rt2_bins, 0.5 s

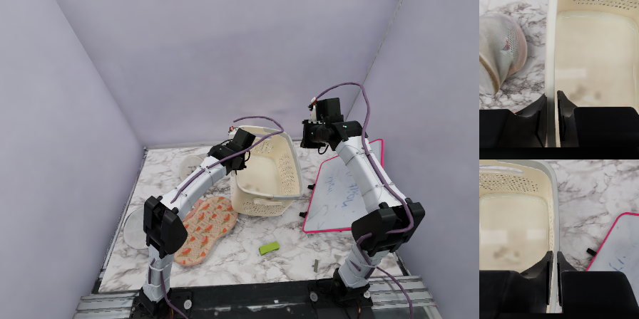R 465 -247 276, 73 7 -68, 0 -99 -10, 7. L 454 28 195, 73 2 -68, -2 -100 -4, 12. Camera -66 15 822, 65 -1 -76, -5 -100 -3

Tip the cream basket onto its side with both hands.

0 126 128 113 124 150 128 175 135 122 99 115 134 130 255
